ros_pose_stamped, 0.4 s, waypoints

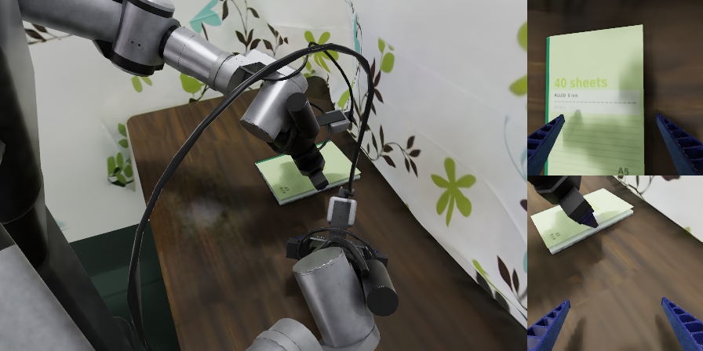R 466 -146 64, 47 67 -57, 82 -58 0, 103. L 529 57 47, 47 16 -87, 0 -98 -18, 103. Camera 163 -495 702, 28 63 -72, 91 -40 0
right_pose: {position: {x: 0.4661, y: -0.1457, z: 0.0635}, orientation: {x: -0.788, y: -0.408, z: -0.409, w: 0.214}}
right_gripper: {position: 0.1029}
left_pose: {position: {x: 0.5292, y: 0.0573, z: 0.0474}, orientation: {x: -0.967, y: 0.023, z: -0.240, w: 0.086}}
left_gripper: {position: 0.1030}

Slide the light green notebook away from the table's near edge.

right_pose: {position: {x: 0.4663, y: -0.1456, z: 0.0638}, orientation: {x: -0.788, y: -0.407, z: -0.409, w: 0.214}}
right_gripper: {position: 0.1033}
left_pose: {position: {x: 0.5298, y: 0.0577, z: 0.0343}, orientation: {x: -0.966, y: 0.023, z: -0.241, w: 0.086}}
left_gripper: {position: 0.1032}
